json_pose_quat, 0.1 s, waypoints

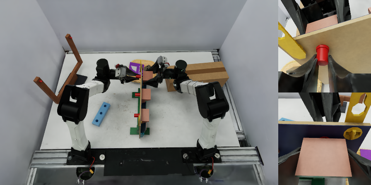R 396 -23 184, 4 100 2, 100 -4 0, 64. L 400 27 186, -4 -100 -2, -93 5 -36, 16. Camera -161 5 959, 51 1 -86, -1 -100 -2
{"right": {"position": [0.396, -0.023, 0.184], "rotation": [0.496, -0.503, -0.485, -0.516], "gripper": 0.064}, "left": {"position": [0.400, 0.027, 0.186], "rotation": [0.409, 0.394, -0.598, 0.566], "gripper": 0.016}}

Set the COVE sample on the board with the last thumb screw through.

{"right": {"position": [0.397, -0.021, 0.184], "rotation": [0.496, -0.503, -0.486, -0.515], "gripper": 0.023}, "left": {"position": [0.402, 0.026, 0.193], "rotation": [0.224, 0.210, -0.683, 0.662], "gripper": 0.000}}
